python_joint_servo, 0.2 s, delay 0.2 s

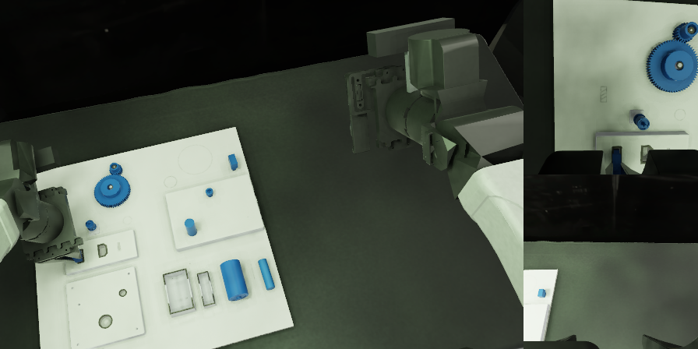R joints -1 73 72 -41 -1 0, 340 -254 227, 75 0 -66, -1 -100 -1, 74. L joints -1 103 69 -40 3 -5, 342 228 40, 28 -7 -96, 4 -100 8, 7. Camera -2 -2 819, 46 -11 -88, -25 -97 -1
right.servo_j([-0.016, 1.268, 1.251, -0.711, -0.014, 0.003])
right.gripper.move(0.074)
left.servo_j([-0.026, 1.796, 1.209, -0.699, 0.057, -0.085])
left.gripper.move(0.007)

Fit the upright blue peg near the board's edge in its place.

left.servo_j([-0.067, 1.895, 1.311, -0.775, -0.010, -0.074])
left.gripper.move(0.000)
